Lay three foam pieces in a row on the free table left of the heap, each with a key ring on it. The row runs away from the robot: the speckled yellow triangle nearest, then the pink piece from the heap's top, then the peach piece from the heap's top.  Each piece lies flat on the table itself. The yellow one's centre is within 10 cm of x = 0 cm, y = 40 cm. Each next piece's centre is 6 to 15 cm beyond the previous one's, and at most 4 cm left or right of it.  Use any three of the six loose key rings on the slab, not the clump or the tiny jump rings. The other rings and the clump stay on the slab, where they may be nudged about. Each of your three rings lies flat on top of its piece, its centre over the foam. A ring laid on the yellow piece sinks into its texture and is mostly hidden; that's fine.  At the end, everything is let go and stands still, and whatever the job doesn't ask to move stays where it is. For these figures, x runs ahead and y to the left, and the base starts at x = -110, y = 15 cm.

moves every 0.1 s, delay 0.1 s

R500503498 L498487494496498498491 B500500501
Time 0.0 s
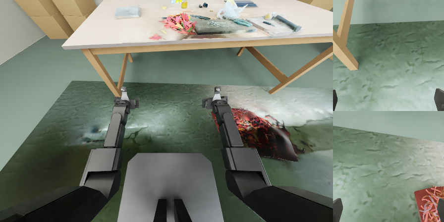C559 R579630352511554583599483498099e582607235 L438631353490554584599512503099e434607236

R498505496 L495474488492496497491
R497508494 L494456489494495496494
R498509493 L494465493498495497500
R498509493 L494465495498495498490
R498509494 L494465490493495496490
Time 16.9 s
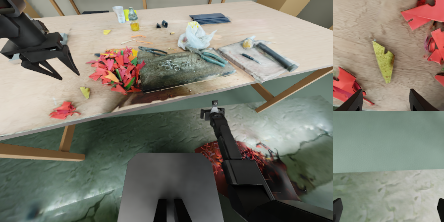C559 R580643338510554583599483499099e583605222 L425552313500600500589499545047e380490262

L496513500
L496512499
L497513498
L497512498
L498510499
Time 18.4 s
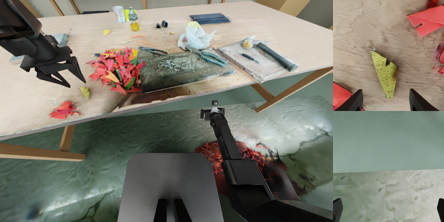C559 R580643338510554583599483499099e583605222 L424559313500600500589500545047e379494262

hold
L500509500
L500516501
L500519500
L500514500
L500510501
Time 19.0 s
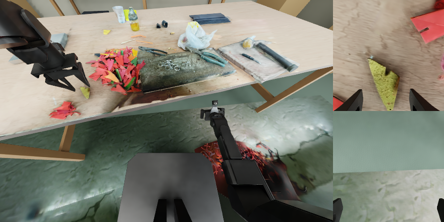C559 R580643338510554583599483499099e583605222 L424565314500600500589500545047e378498263

L500506500
L500506500e498511501
L500506500e498512501
L501509499
L501508499
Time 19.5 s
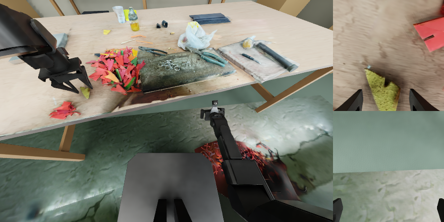C559 R580643338510554583599483499099e583605222 L423568314500600500589500546047e378501264

L501505500
L501503499
L500503498
L500503499
L501502499
L500502498
L500503499
L500503499
L501502499
L501502499
L501502499
L501502499
L501502499
L501502499
L501502499499501500495
L501502499499501500495
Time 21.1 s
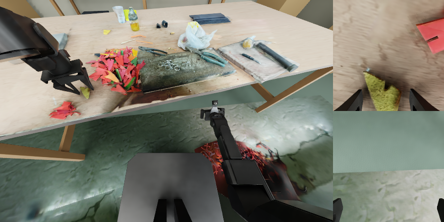C559 R580643338510554583599483499099e583605222 L423569314500600501589499546046e378502264

L501501500500501500492
L502501500500501500492
L502501500500502500492
L503501500500502500492
L503501500500501500492
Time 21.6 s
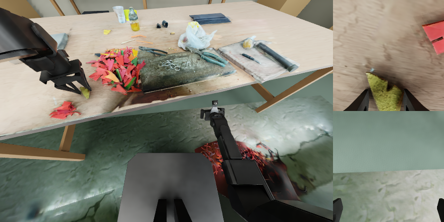C559 R580643338510554583599483499099e583605222 L423569314501600501589499546032e377503263

L502501500500501501492
L503501500500502500492
L503501500500502500495
L503501501500501500495
L502498501500501500506
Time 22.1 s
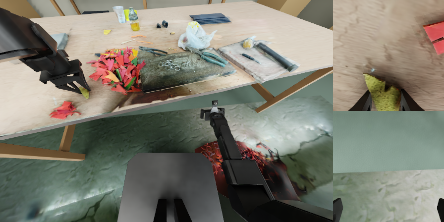C559 R580643338510554583599483499099e583605222 L423569314501600501589499547029e377502263

L503494500
L503491501
L502488501
L502489503
L502492504
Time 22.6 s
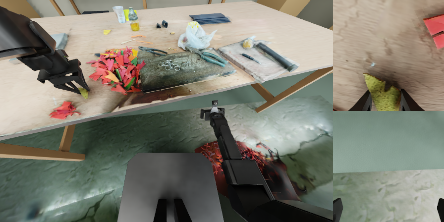C559 R580643338510554583599483499099e583605222 L423568313502600499589499546029e377502263

L502495503
L502495503
L502495503
L503496502
L502498501
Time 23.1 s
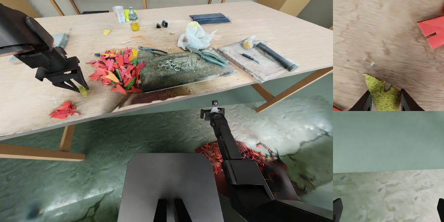C559 R580643338510554583599483499099e583605222 L423566314501600500589499546029e378500263

hold
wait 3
L493501502500508500500
L486501504500517500500
L477501503499516501500
L470502504499513500500
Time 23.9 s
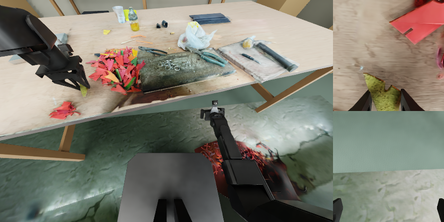C559 R580643338510554583599483499099e583605222 L422566315500600501597500522029e377498261

L472502505499513500500
L472502506500513500500
L473502506500514499500
L472501506500513499500
L472501507500512500500
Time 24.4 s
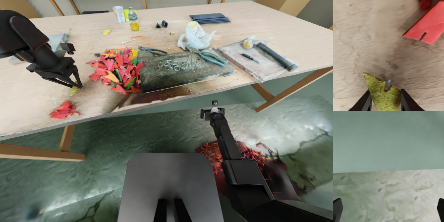C559 R580643338510554583599483499099e583605222 L415566317500600500600500490029e375498254

L473501508501513500500
L473501507500514500500
L471501506500513500500
L471501507501512500500
L472501507500513499500
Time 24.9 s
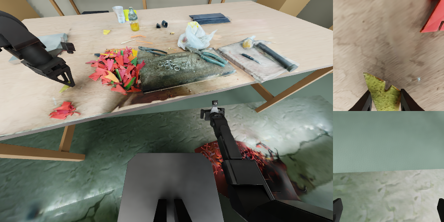C559 R580643338510554583599483499099e583605222 L406566321499600500589501454029e373499251

L472502507500513499500
L471502508500513500500
L473503507500514500500
L474503508500514500500
L482507505499506500500
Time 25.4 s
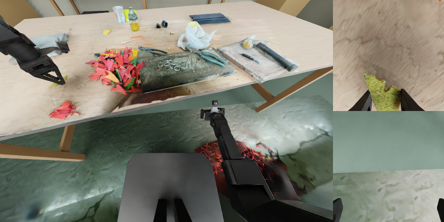C559 R580643338510554583599483499099e583605222 L397565323500600501568501427029e373499251

L489511503
L495513499
L496511499
L496508499499498500516
L495507499499498500516
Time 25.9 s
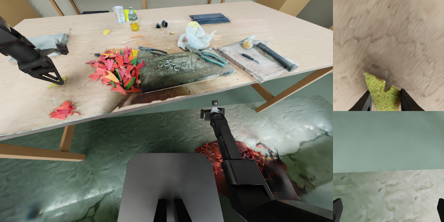C559 R580643338510554583599483499099e583605222 L395567324500600501568501427031e374499253

L495506498499499500512
L496506498
L496506498
L496506498
L496504499
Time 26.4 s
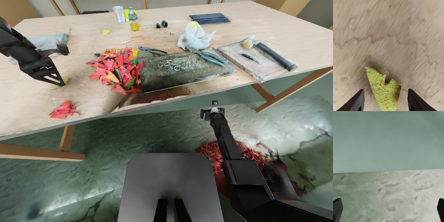C559 R580643338510554583599483499099e583605222 L395568324499600501569501427044e374499253

L497496500
L498490500
L499474501
L500459502
L500466506504499499500
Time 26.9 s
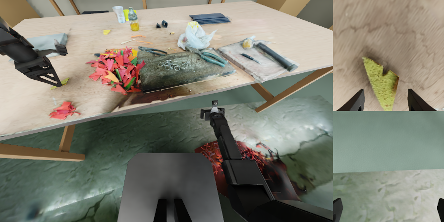C559 R580643338510554583599483499099e583605222 L394562323498600496569499428044e374499252

L500483506504499499500
L499495501
L500496501
L500496501
L500497501
L500497501
L500497501
L500497500
L499498500
